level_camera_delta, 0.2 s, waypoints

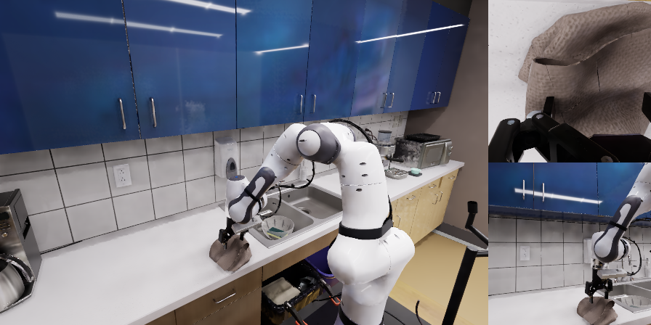R -49 691 924, -5 100 7, -81 0 -59, 87. Camera 758, 0 30 95, 100 0 0

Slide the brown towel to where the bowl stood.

R492514505500502500460
